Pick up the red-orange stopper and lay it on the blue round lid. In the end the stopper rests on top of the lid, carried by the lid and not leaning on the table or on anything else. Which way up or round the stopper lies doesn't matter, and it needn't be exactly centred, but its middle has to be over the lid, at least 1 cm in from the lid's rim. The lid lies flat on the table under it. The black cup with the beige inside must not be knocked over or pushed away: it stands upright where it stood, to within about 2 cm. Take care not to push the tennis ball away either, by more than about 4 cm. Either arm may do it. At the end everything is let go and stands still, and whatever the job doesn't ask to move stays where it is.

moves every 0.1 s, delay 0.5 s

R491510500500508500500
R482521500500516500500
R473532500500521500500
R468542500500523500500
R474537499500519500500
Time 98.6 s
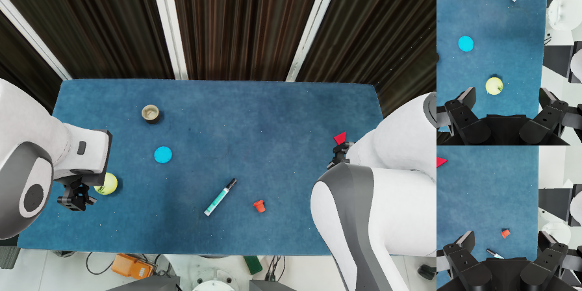C569 R565650284499600499494499400085e558564167 L438648288501600499497499400085e433564170

R475539499500520500500
R475540500500522500500
R479534500500519500500
R478538500499519500500
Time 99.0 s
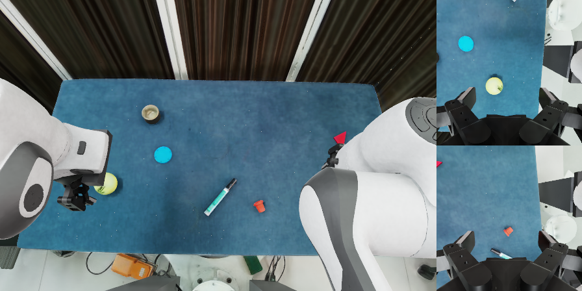C569 R560654284499600499482499402085e558563168 L438648288501600499497499400085e433564170

R477540500500521500500
R481536500500518500500
R481540500499519500500
R480543500499521500500
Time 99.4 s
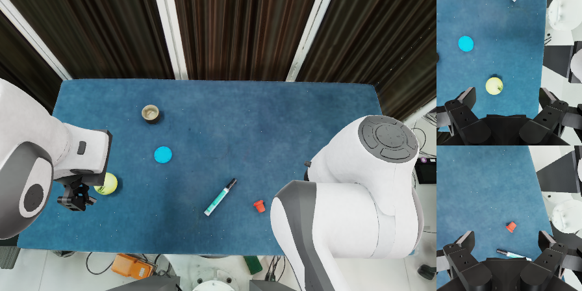C569 R553664284499600500463500407085e556562171 L438648288501600499497499400085e433564170

R483538500499519501500
R484542500499520501500
R485545500500522500500
R488539500500519500500
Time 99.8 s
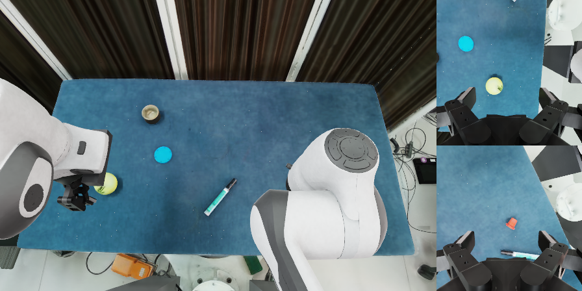C569 R547674284500600500448500415085e554560176 L438648288501600499497499400085e433564170

R489540499499518500500
R491538499499517501500
R492536499499516501500
R493533499499514501500
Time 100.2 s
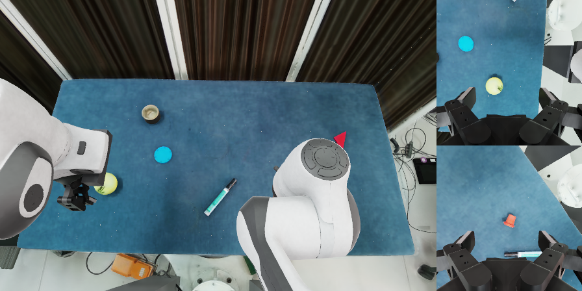C569 R541684284500600501433500426085e553558184 L438648288501600499497499400085e433564170

R495529499499513501500
R496524499499512501500
R498520499500511500500
R498518499500510500500
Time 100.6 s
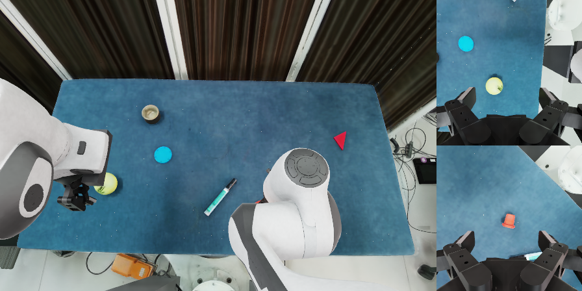C569 R539693284500600501422501437085e551557194 L438648288501600499497499400085e433564170

R499517499500509500500
R499516498500508500500
R500516498500508499500
R500514498500506499500
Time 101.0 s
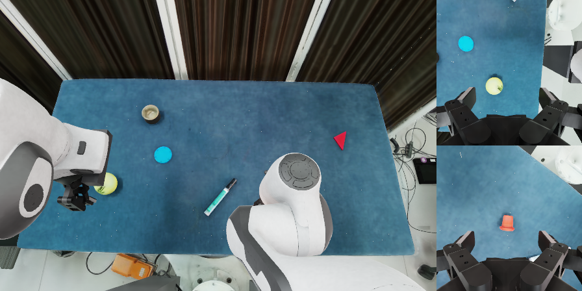C569 R537700284500600500415500447085e551556203 L438648288501600499497499400085e433564170

R500511498499504499500
R500508497
R499506498
R499505499
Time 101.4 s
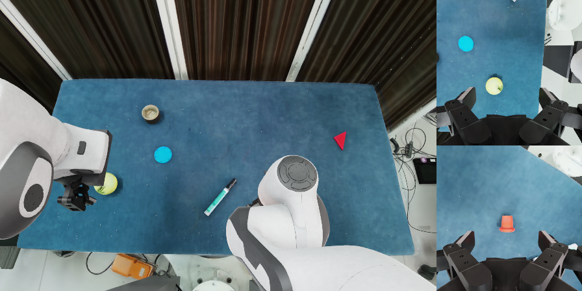C569 R537703285499600501411500454085e552556207 L438648288501600499497499400085e433564170

R499505499
R499504499
R500503499
R500502500
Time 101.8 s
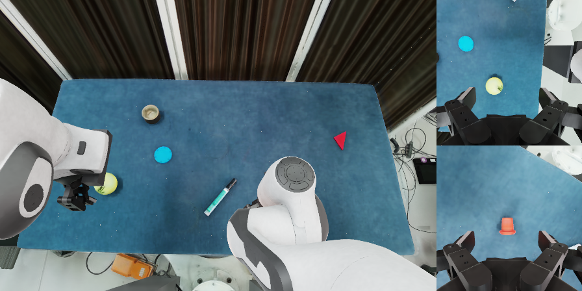C569 R537705284500600500410500457085e552557210 L438648288501600499497499400085e433564170

hold
hold
hold
hold
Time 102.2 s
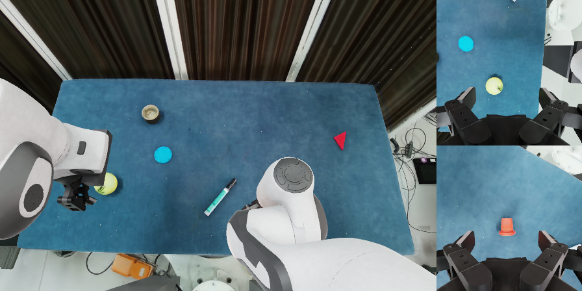C569 R537706284500600500409500457085e552557210 L438648288501600499497499400085e433564170

R500511500501500500480
R500521500501499500480
R500528498500499501484
R500531496498499501493
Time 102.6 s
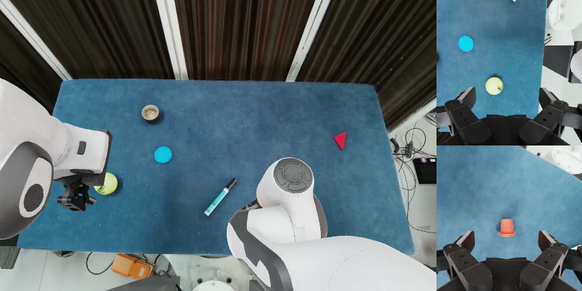C569 R537707284500600500409500458085e552557212 L438648288501600499497499400085e433564170

R499528497
R499523498
R500518501
R501514503
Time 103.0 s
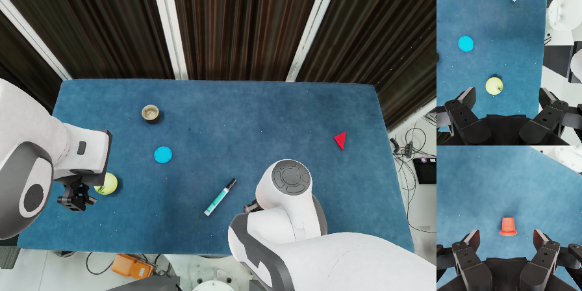C569 R537709285501600502410502457069e553557215 L438648288501600499497499400085e433564170

R501512504
R501512503
R499512502
R499510502
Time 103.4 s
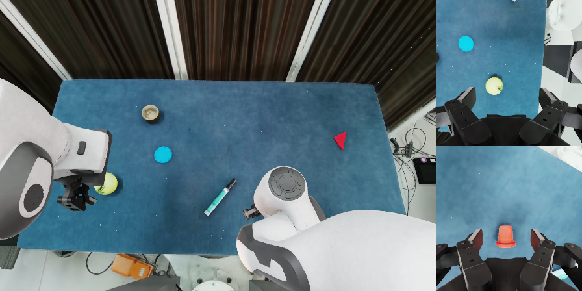C569 R537716283501600501410501456065e556559225 L438648288501600499497499400085e433564170

R499507502
R499504503
R500502503
R500501503
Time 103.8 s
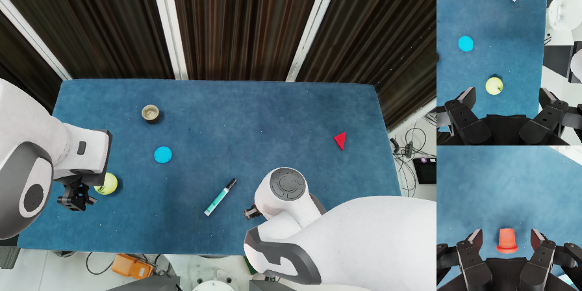C569 R537720284500600500410500456065e559561231 L438648288501600499497499400085e433564170

hold
hold
hold
hold
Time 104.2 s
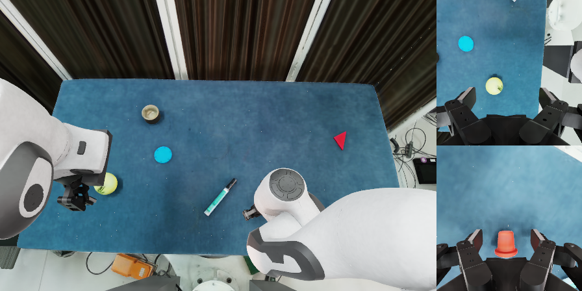C569 R537722283499600500410500456065e559562234 L438648288501600499497499400085e433564170

hold
R501500499500499500460
R501500499500499500460
R501500499500500500460
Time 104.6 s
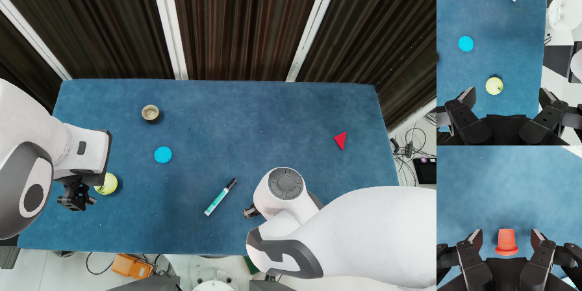C569 R537722284500600500410500456065e559563234 L438648288501600499497499400085e433564170

R501499499500500500460
R501500499500500500460
R501499499500500500466
R501500499500500500475
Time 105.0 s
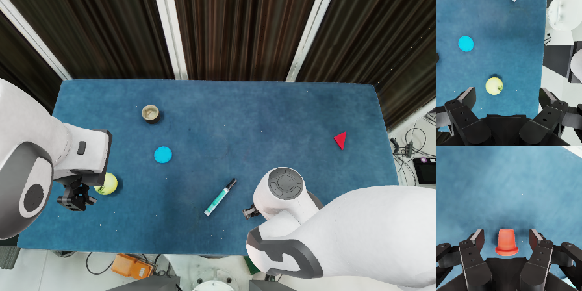C569 R537722284500600500410500456057e559563234 L438648288501600499497499400085e433564170

R501500499500500500478
R501500499500500500478
R501500499500500500478
hold
